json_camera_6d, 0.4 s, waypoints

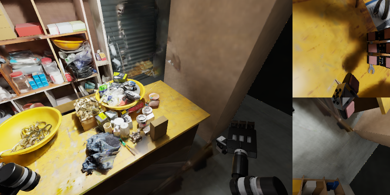R 460 262 744, -20 1 98, 97 -9 20, 117, tips -37 85 167, 69 210 227, 67 239 202, 64 257 170. L -735 456 695, -46 -7 88, 63 -73 27, 73, tips -25 -98 157, -8 -170 179, -14 -191 153, -17 -213 128. Base. Camera 816, 0 -78 -62
{"right": {"position": [0.460, 0.262, 0.744], "rotation": [-0.089, -0.996, -0.005, 0.975, -0.088, 0.205], "gripper": 0.117, "thumb": [-0.037, 0.085, 0.167], "index": [0.069, 0.210, 0.227], "middle": [0.067, 0.239, 0.202], "ring": [0.064, 0.257, 0.170]}, "left": {"position": [-0.735, 0.456, 0.695], "rotation": [-0.628, -0.678, -0.382, 0.626, -0.732, 0.270], "gripper": 0.073, "thumb": [-0.025, -0.098, 0.157], "index": [-0.008, -0.170, 0.179], "middle": [-0.014, -0.191, 0.153], "ring": [-0.017, -0.213, 0.128]}, "base": [0.000, 0.000, 0.000]}

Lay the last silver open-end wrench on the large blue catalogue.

{"right": {"position": [0.461, 0.262, 0.744], "rotation": [-0.090, -0.996, -0.002, 0.973, -0.088, 0.212], "gripper": 0.117, "thumb": [-0.037, 0.085, 0.167], "index": [0.068, 0.210, 0.227], "middle": [0.067, 0.239, 0.202], "ring": [0.064, 0.257, 0.170]}, "left": {"position": [-0.751, 0.461, 0.690], "rotation": [-0.623, -0.691, -0.368, 0.648, -0.719, 0.253], "gripper": 0.073, "thumb": [-0.024, -0.098, 0.156], "index": [-0.008, -0.170, 0.179], "middle": [-0.014, -0.191, 0.153], "ring": [-0.018, -0.214, 0.128]}, "base": [0.000, 0.000, 0.001]}
